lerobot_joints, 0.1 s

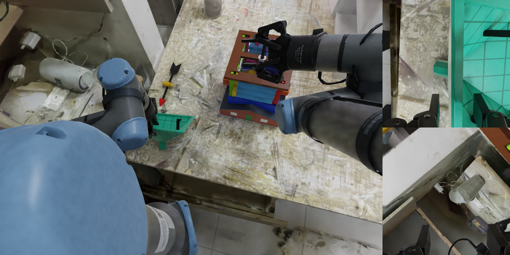R joints -67 -113 -121 20 138 99, 522 34 366, 22 90 -38, -66 -15 -74, 53. L joints -62 -89 -144 -36 90 -67, 355 294 154, 1 0 -100, 100 7 1, 33. Camera 91 7 885, 36 21 -91, 23 -96 -13
{"right_j1.pos": -67.3, "right_j2.pos": -112.9, "right_j3.pos": -121.5, "right_j4.pos": 20.0, "right_j5.pos": 137.9, "right_j6.pos": 99.4, "right_grip.pos": 60, "left_j1.pos": -62.2, "left_j2.pos": -89.5, "left_j3.pos": -144.0, "left_j4.pos": -36.2, "left_j5.pos": 89.8, "left_j6.pos": -67.3, "left_grip.pos": 37}

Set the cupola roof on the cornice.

{"right_j1.pos": -67.3, "right_j2.pos": -112.9, "right_j3.pos": -121.5, "right_j4.pos": 20.0, "right_j5.pos": 137.9, "right_j6.pos": 99.4, "right_grip.pos": 60, "left_j1.pos": -62.2, "left_j2.pos": -90.1, "left_j3.pos": -144.2, "left_j4.pos": -35.5, "left_j5.pos": 89.7, "left_j6.pos": -67.3, "left_grip.pos": 37}
